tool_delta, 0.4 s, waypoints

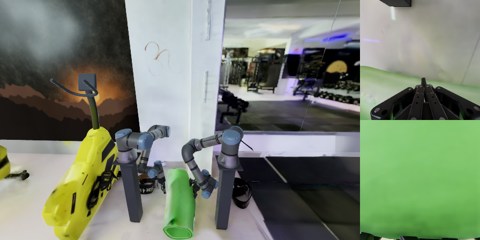R 93 1191 1039, -47 87 -16, 0 18 98, 88. L -165 1126 1043, 21 94 -27, -4 28 96, 0. Camera 1289, 0 33 94, 100 1 0

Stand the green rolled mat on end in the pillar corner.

R518498483500502499500 L492496481500499500501
